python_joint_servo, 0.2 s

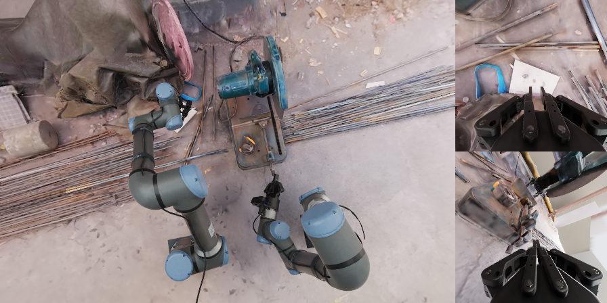R joints 17 -106 -150 -84 44 101, 287 -166 167, 88 -40 -23, 0 -50 87, 1. L joints -84 -134 -83 -53 90 125, 717 268 103, 0 0 -100, -87 50 0, 20. Camera 252 84 1467, 15 -3 -99, -18 -98 0
right.servo_j([0.305, -1.852, -2.622, -1.460, 0.766, 1.769])
right.gripper.move(0.001)
left.servo_j([-1.474, -2.332, -1.456, -0.926, 1.565, 2.177])
left.gripper.move(0.020)

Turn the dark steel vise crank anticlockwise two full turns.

right.servo_j([0.331, -1.778, -2.623, -1.543, 0.790, 1.781])
right.gripper.move(0.025)
